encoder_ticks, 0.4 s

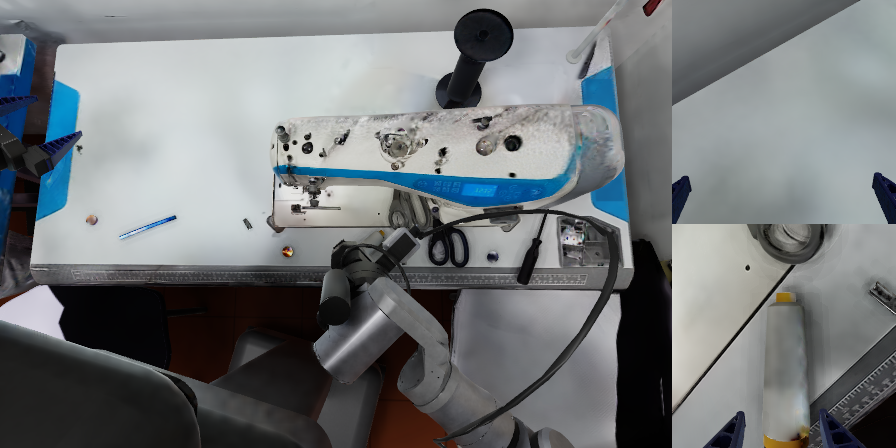R joints -15 -41 45 -137 -17 88 6, 263 -119 59, 40 11 -91, -49 -81 -31, 43. L joints 21 41 41 -118 85 64 128, 346 416 220, 77 -30 -57, -37 -93 0, 103. Camera 208 -150 843, 13 12 -98, 26 -96 -8
1882,1582,2557,491,1859,3054,2117,43,2285,2514,2514,711,3017,2774,3499,103

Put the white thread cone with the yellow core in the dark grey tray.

1886,1595,2570,553,1877,3001,2110,42,2285,2514,2514,711,3017,2774,3499,103
